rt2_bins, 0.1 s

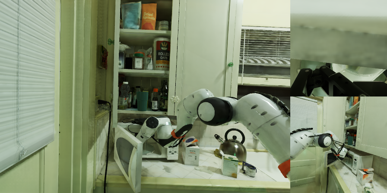R 889 93 149, 82 -20 -54, -23 -97 2, 81. Camera -80 524 511, 91 -41 -4, -41 -91 4

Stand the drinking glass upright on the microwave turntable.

0 128 128 128 128 128 128 139
